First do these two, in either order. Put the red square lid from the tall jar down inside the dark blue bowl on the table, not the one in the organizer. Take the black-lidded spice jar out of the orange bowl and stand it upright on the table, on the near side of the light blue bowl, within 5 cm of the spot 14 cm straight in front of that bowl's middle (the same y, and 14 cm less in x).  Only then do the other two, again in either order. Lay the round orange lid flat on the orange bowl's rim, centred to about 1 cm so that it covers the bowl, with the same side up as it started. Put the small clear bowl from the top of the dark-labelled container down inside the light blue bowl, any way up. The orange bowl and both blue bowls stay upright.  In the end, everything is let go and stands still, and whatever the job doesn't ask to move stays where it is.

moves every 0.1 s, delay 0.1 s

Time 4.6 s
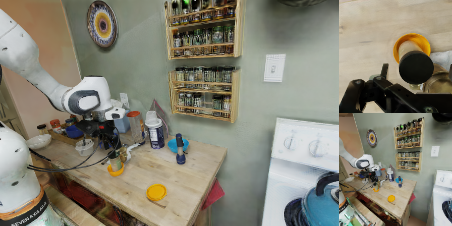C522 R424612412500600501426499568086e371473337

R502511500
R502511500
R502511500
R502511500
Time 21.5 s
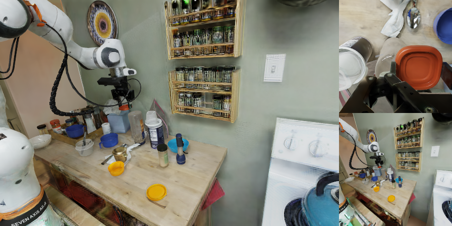C522 R428578473499600502411499545065e386476366

R458520503
R459525504499500500490
R470521504
R473526505
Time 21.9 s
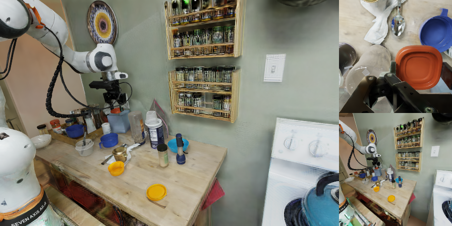C522 R415583475498600500410499543065e385476367

R475531507500501499490
R472537509
R476532508500500499490
R477535508
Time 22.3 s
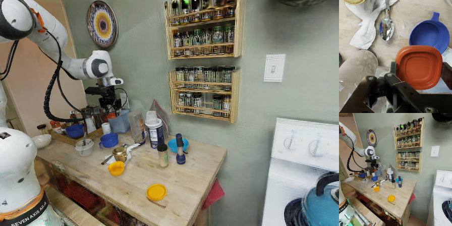C522 R407590476498600500409498541065e385477369

R479537508500500498490
R478541508
R483535506500500497490
R485536506500499497490
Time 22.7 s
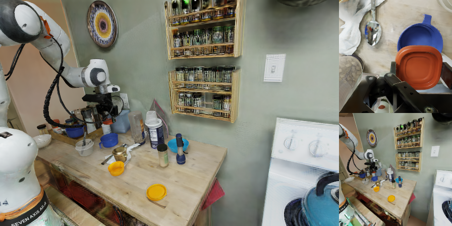C522 R400600478497600500409497540065e385479374

R488534505500499497490
R490533505500500497490
R491530505500500497490
R492526505500500497490
